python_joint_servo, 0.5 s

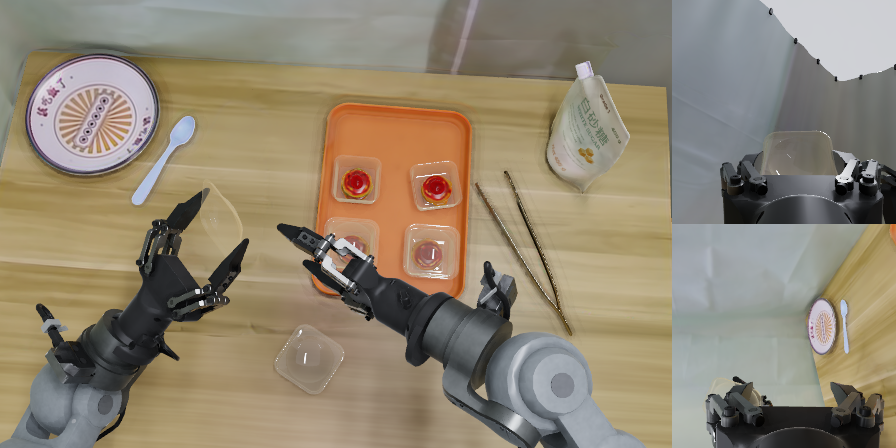R joints -63 48 10 126 133 -17 33, 416 21 283, 50 80 -33, -18 -28 -94, 89. L joints 76 -62 -17 -101 -50 -30 39, 426 95 340, 63 -57 53, -75 -62 22, 78. Camera 154 -38 1223, 30 2 -96, 5 -100 0
right.servo_j([-1.107, 0.839, 0.179, 2.200, 2.327, -0.302, 0.578])
right.gripper.move(0.089)
left.servo_j([1.333, -1.087, -0.304, -1.770, -0.876, -0.525, 0.687])
left.gripper.move(0.078)

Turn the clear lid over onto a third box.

right.servo_j([-1.155, 0.899, 0.260, 2.108, 2.732, -0.418, 0.462])
left.servo_j([1.297, -1.150, -0.342, -1.732, -0.896, -0.502, 0.785])
left.gripper.move(0.076)
